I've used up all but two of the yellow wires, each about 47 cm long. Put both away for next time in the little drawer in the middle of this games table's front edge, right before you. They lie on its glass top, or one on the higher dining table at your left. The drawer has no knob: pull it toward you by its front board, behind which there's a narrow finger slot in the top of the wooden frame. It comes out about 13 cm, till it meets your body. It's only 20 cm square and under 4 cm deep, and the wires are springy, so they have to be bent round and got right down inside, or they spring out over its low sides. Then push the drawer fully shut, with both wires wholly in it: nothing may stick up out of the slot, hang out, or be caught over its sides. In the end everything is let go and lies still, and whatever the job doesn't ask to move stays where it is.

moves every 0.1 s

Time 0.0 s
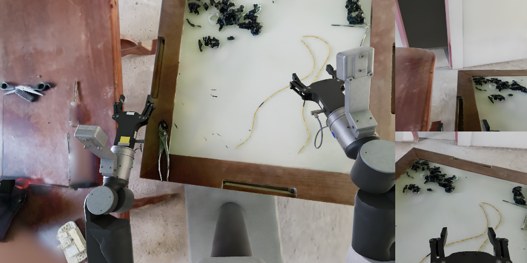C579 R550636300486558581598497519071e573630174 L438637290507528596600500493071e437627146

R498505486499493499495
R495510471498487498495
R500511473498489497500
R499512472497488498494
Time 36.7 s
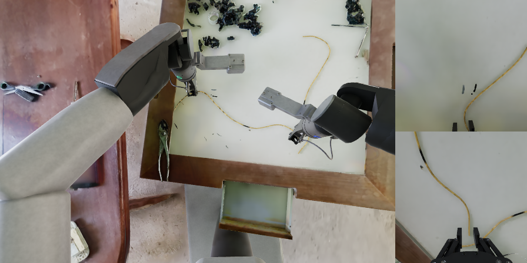C579 R550674268500600500562500579019e605563232 L473674305500600500505500400020e437568243

R502506500e494493505 L501506498
R502506501499499500500e493492506 L501506498
R503505503500498499500 L501506498
R504506504501498499500 L501507498
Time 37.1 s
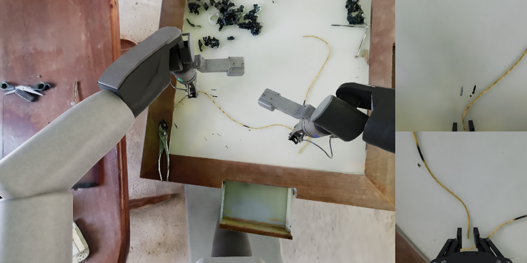C579 R550677268500600500560500580019e603561234 L473676304500600500504500400020e437570242

R502506502 L501506499
R502506500 L501506499
R501506500 L500505500e498508498
R501506500 L500506500e498509498
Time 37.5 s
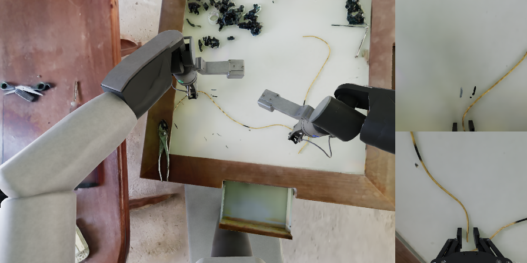C579 R550679268500600500559500581019e602562234 L473678304499600500503500400020e437572242

R501505500 L502505499
R501505499 L501505499
R501506500 L501505499
R500500500 L500500500
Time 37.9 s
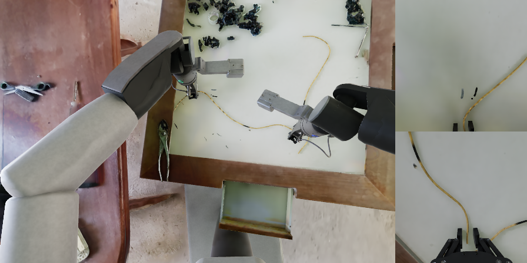C579 R550679269500600500559500581018e602562234 L473679304500600500504500400018e437573242

R500500500 L500500500
R501497499 L500499500
R501497499
R501498500
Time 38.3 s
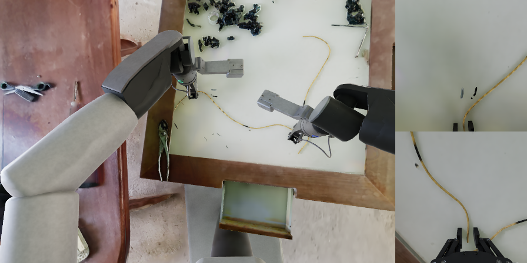C579 R550679268500600500559500581019e602562234 L473679304500600500504500400018e437573242

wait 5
R500501500
R500502500
R500503500
R501504500
R501504501
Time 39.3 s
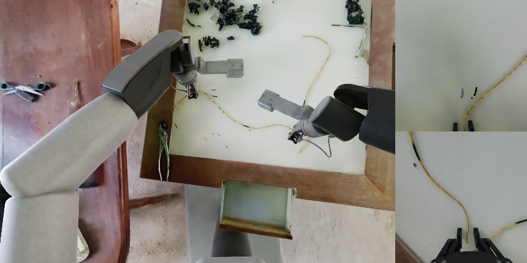C579 R550679268500600500559500581019e602562234 L473679304500600500504500400018e437573242

R501505500
R500500500
hold
hold
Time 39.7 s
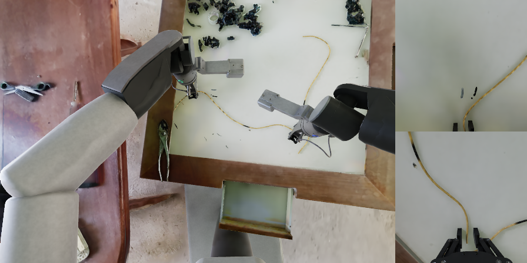C579 R550679268500600500559500581019e602562234 L473679304500600500504500400018e437573242

hold
R500501500
R500502500 L500501500
R500502500500500500492 L500502500500500500492
R500503500500500500492 L500503500500500500492
R500503500500500500492 L499503500500500500492
R501503500 L499502501
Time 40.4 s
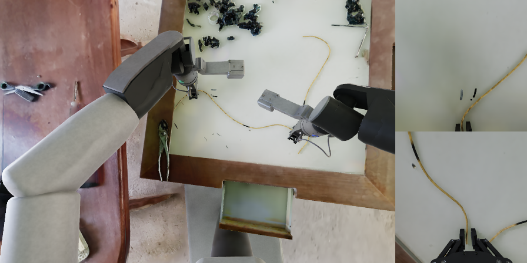C579 R550680269500600500559500581009e602563234 L473679304500600500503500400009e438573242

R500503499 L498502501
R500503499 L498502500
R500503499499500500493 L499502500500499500493
R500503499499500500494 L499502500500499500493
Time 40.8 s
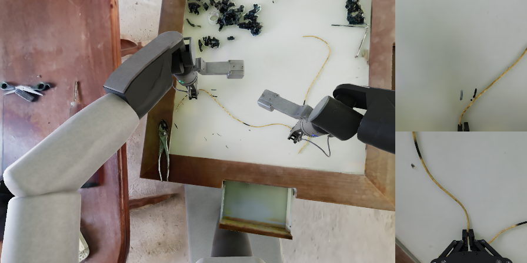C579 R550680269500600500559500580002e602563235 L473680304500600499503499400002e438574242

R500502499
hold
hold
hold
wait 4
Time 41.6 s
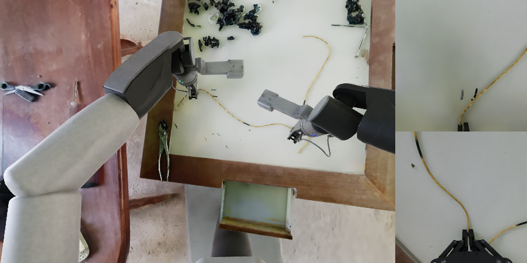C579 R550680269500600500559500580002e603562234 L473680304500600500504500400002e437573242

R502488496501504503499 L500487495500494498499
R504474493501509505499 L500474490500488496499
R506473488501512506499 L502471482499485494499
R506480484501513505499 L504478476499484494499
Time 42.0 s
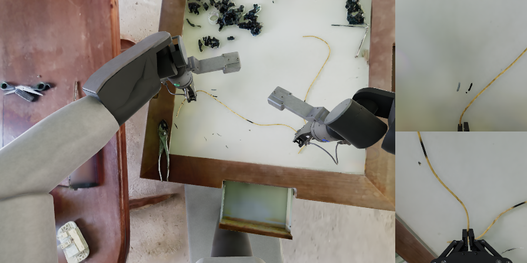C579 R552673264495600501569503572002e610560227 L473672299505600500522499403002e427569240

R506489479500513505499 L506487470498483495499
R505492480500513505499 L507491470498483495499
R506496479499514505499 L508495468497483494499
R505498479499514505499 L508498468497483494499
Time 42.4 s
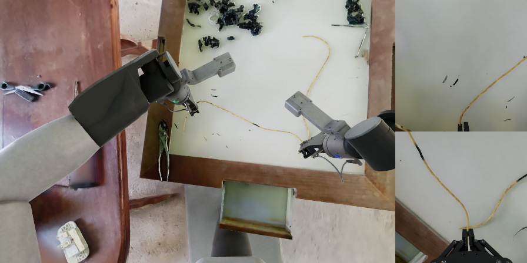C579 R554670257489599502580508560002e617560217 L474670289510599499544495410002e416572236

R505500478498513505499 L509499468496482494499
R505501477498513505499 L510499467496482494499
R505501478498514505499 L510499467496483494499e481512484
R504501477497513505499 L508499469496484495499
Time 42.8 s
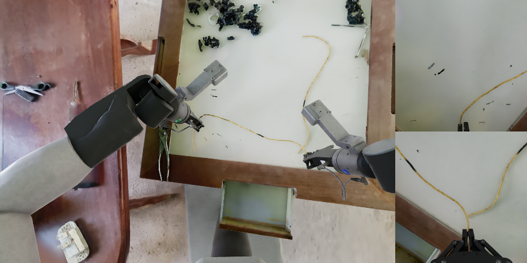C579 R556670248481598502590516541002e623561205 L477670275518598498567486427002e406582227

R504501478497513505499 L508499470496483495499
R503501478497514505499 L510499469496482495499
R503501478497514505499 L510499468495483495499e486493491
R502501478497513505499 L510499469495483496499e487489494
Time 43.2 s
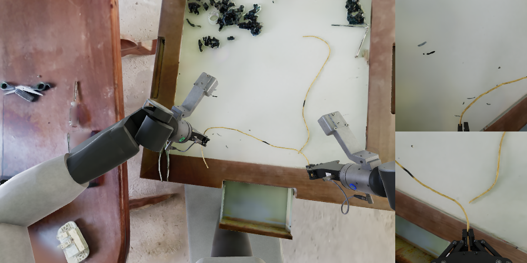C579 R557670240475597503594524523002e626562195 L481670262526597497583476449002e401585221

R501500478497513505499 L507499471495483497499
R500500478496513505499 L510498469495484496499
R496500479496513505499 L514500467494484496499
R493501481496513504499 L519500466494484496499
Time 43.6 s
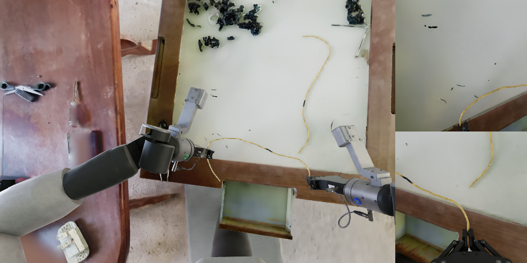C579 R556669233469595504595531506002e627562186 L485669253531595497590470470002e397585218

R494501487497508503499 L514500477496490497499
R492501486497507503499 L516499477495491497499e501516491
R488500484496510504499 L520498475494487497499e503522489
R490500486497507503499 L519498478495491497499
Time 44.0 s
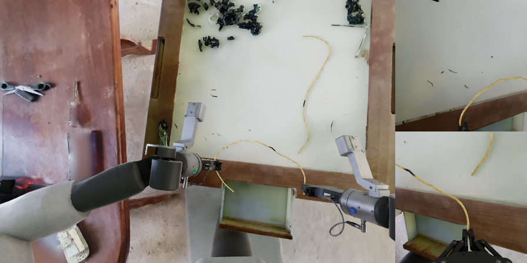C579 R552669227464593504593536491002e628562183 L492670242535594495593465490002e398591215

R491501486495507503499 L519498478494490497499
R489501482493509504499 L522498476491486497499
R488500477491509503499 L525498467489487498499
R489500475490508502499 L523498467490489500499e515529490
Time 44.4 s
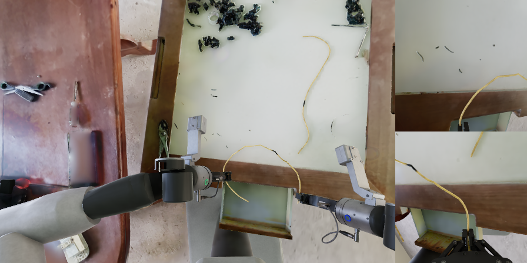C579 R548669221461592500590538477002e628562182 L498670233537592491593464509002e400596213

R493500485494504501499 L516497479494494500499e511523490
R492501480494500502499 L514498477495499499499
R489500470491498503499 L512499473495500500499
R490500472492498503499 L511499474495501499499
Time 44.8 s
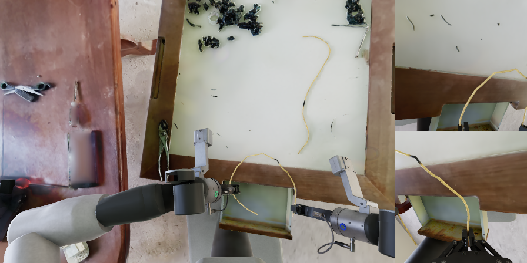C579 R544669210458590490588538471002e627562183 L503670222537592485592466517002e404604210

R490500474492498503499 L509501474495501499499
R487500468490498505499 L508502474495501500499
R488500469491497504499 L508502474495501500499
R491501468491497503499 L506502474494502500499
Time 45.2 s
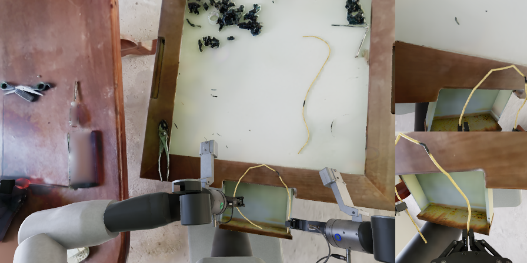C579 R539669199454586478587539469002e627562186 L506671212536591478593468518002e406607208

R490500465490498504499 L504502472493502500499
R492500468491498503499 L505501475494501499499
R495501471493498502499 L503501478495501499499
R496501474494499502499 L502501481495501500499
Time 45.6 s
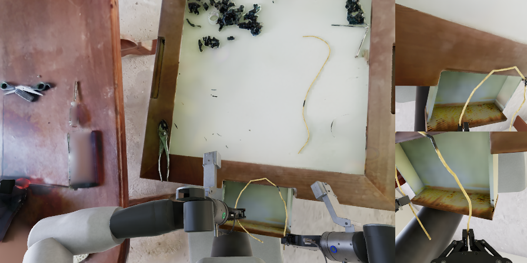C579 R536669187451581468586539466002e627563188 L506672203535589470593470519002e407611204

R496500476494499502499 L502501483496501500499
R497500480496499502499 L503500486497500499499
R498500485497499501499 L501500490498500500499
R499503489 L501503493
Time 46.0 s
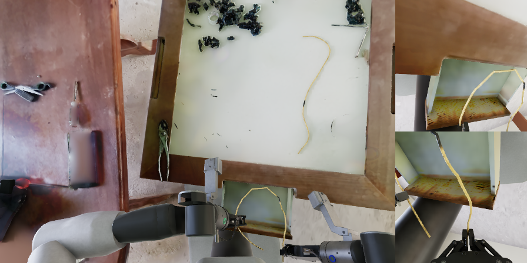C579 R535669180449578463585539465002e627563189 L506673198534588466594471520002e408613202

R499504493 L501506495
R500505494e500504499 L501507496499500499499
R500506494500500499499e500505499 L501506496
R500506491500501498499 L500507496499500500499
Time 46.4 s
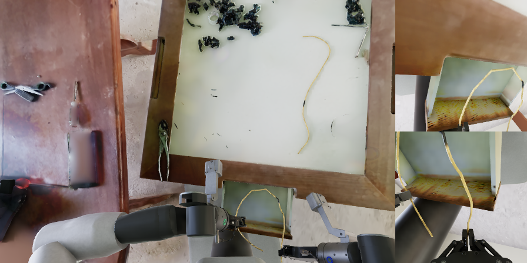C579 R535671179450579464585539465002e627565190 L506676196535587465594471520002e408614201

R500505490 L500507496
R499503494 L501505497
R500501497 L501501499
hold
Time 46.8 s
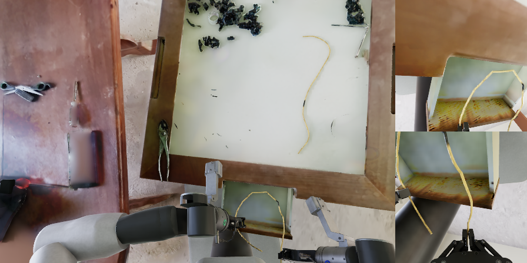C579 R535672177450579464586538465002e626566191 L506677196534587465594471520002e408614200

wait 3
R500506512503500497499 L502503510502500501499
R499511524506500494499 L502506519505500502499
R498512531508501492499 L501509524508500504499
R498512531508501491499 L500509523508499505499
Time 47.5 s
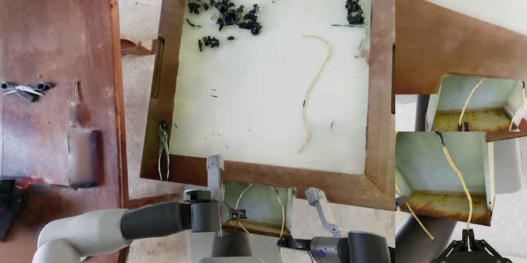C579 R535676186458586471589532466002e625568196 L507680203531591472595473518002e410614203

R497513531508504489499 L500508523509499506499
R496514531509506487499 L500509524510499507499
R500500500500500500499 L500500500500500500499
R500500500500500500499 L500500500500500500499
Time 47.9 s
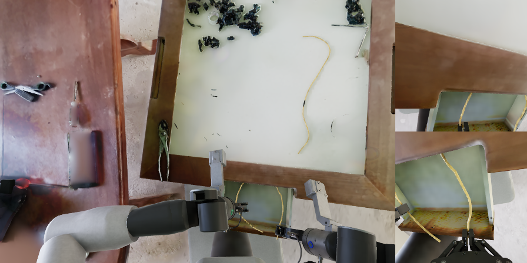C579 R535678192465591478590525464002e623571201 L507682208527594478596476517002e413614205

R500499496 L498502505
R499498495 L501501504
R500498496
hold
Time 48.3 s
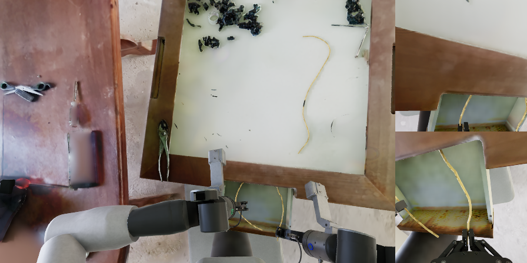C579 R535678191466591478590525464002e623571201 L507682209526594480596477517002e413614205

hold
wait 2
R499500504 L500500503
R499500508 L501500505
R499500512501500499499 L501499506499500500499
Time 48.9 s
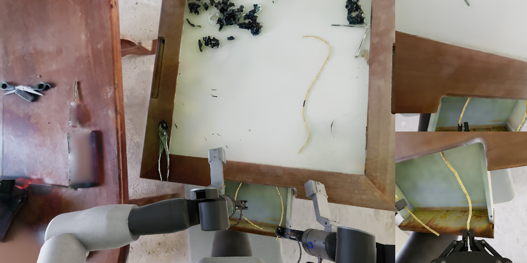C579 R535678192466591478590524464002e623571201 L507682210526594480596477517002e414614206

R500500511 L501499506
R499501511503500499499 L501500507e501495508
R499502512504501498499 L502500507e501495509
R498502512503501497499 L501501508
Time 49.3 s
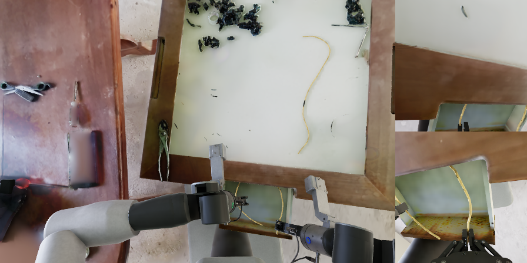C579 R535678195468593481590524464002e623572203 L507682212526594479596478517002e414613208

R498501508 L501500504
R498504507503502498499e498509499 L501501502502500502499
R500508507505504495499e497513500 L501503503504500503499
R499509502504504495499 L501504502505500503499
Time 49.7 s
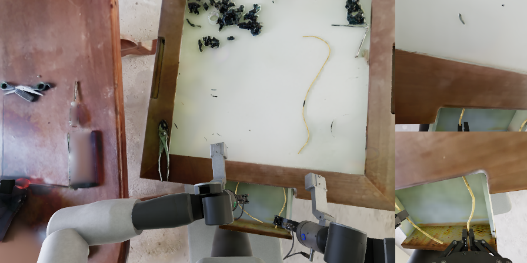C579 R535681199473595487590520462002e621575204 L507683214523596483597480517002e416613209

R497508501503504495499 L500504502505500503499
R498505502502502497499 L501502500503500502499e502495509
R497506501502502497499 L501503498503500502499e504494511
R500509502503504494499 L500505501504500504499
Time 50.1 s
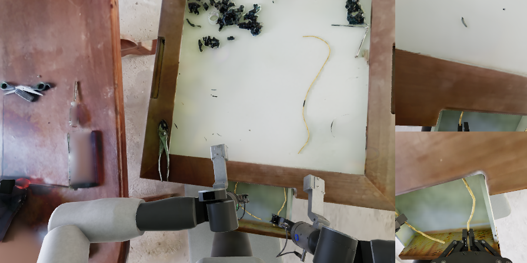C579 R535683200479597492589516458002e619580207 L506685215518598489597484517002e417612212

R499510500503505494499e491520505 L501506499504501505499
R499510499503504494499e491521502 L501507500504501505499
R499507498501503496499 L501505499502500503499
R498507497500503497499 L500505499502500503499e507494512
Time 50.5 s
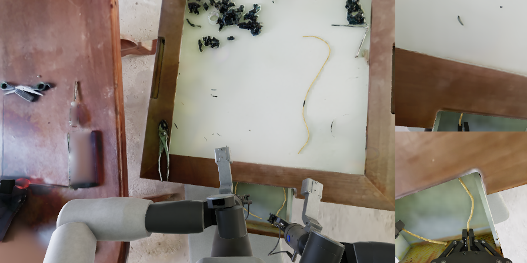C579 R535686200486599496588511454002e615587209 L506688215512599493598489516002e421613214

R500508500501503496499 L499506500503500503499e508492514
R499508500502503496499 L500506501504501504499
R499508500502503495499 L500506501503500504499
R500508499501503495499e491516501 L501506499503500504499
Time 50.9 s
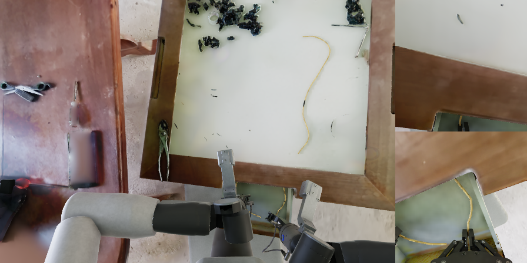C579 R535689200493600499586506450002e612591212 L506690215507600498599494516002e425611217

R499506500501503497499e493513499 L500506499502500503499e510494511
R499504500 L501503497e506493510
L499500503
hold
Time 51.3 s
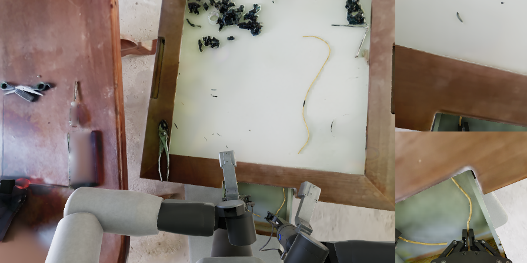C579 R535691200495600500585505448002e611594211 L506691215505600499599495515002e427610220

hold
hold
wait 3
R500500500500500500523 L500500500500500500523
R500500500500500500523 L501500500500500500523
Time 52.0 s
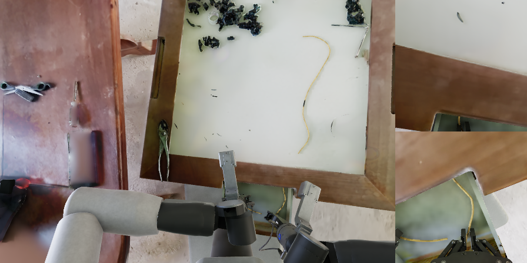C579 R535691200495600500585505448014e611594211 L506691215505600499599495516013e427610220

R500500500500500500518 L501500500500500500518
hold
hold
hold
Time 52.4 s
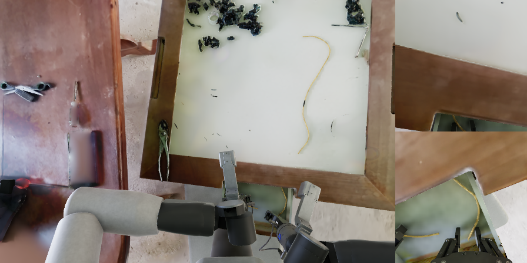C579 R535691200495600500585505448024e611594212 L506691215505600499599495516024e427610220

hold
R499499496500493500500 L499499500
R498498492501487500500 L499498500
R498496491501486500500 L499496500
R499495491500486500500 L499495500e500491509
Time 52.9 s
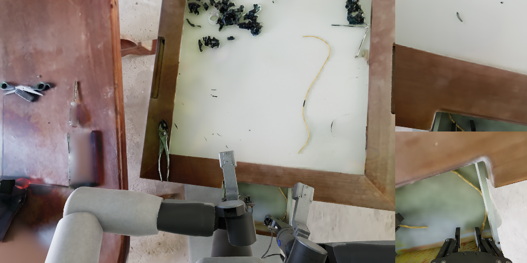C579 R535690197495600500592505462024e610594213 L506690215505600499599495516024e427609220

R500493494500488500500 L497493501e499489510
R501491495501490500500 L496492502
R504491496499492499500 L495492501
R507492496497494498500 L492492500
